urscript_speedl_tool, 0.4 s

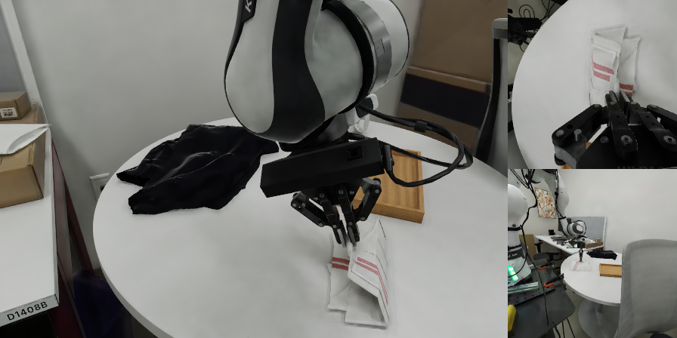R 141 336 404, 35 93 -10, -90 36 24, 9. Camera 403, 0 48 88, 100 0 0

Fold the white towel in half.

speedl(in_tool([-0.001, 0.002, 0.004, 0.01, 0.01, -0.01]), a=5)
rq_move(173)
